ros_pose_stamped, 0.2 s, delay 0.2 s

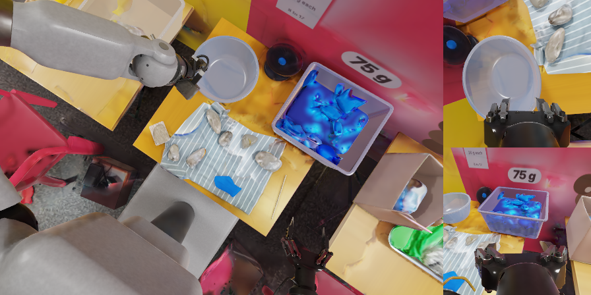R 295 -316 231, 79 22 -58, 28 -96 1, 88. L 496 201 135, 34 -8 -94, -91 22 -35, 51. Camera 298 -25 972, 5 4 -100, 57 -82 0
right_pose: {position: {x: 0.2953, y: -0.3161, z: 0.2310}, orientation: {x: -0.878, y: -0.126, z: -0.457, w: 0.062}}
right_gripper: {position: 0.0878}
left_pose: {position: {x: 0.4963, y: 0.2011, z: 0.1348}, orientation: {x: -0.611, y: 0.772, z: -0.138, w: 0.109}}
left_gripper: {position: 0.0509}

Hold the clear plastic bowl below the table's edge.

left_pose: {position: {x: 0.4651, y: 0.1940, z: 0.1164}, orientation: {x: -0.563, y: 0.808, z: -0.142, w: 0.099}}
left_gripper: {position: 0.0500}
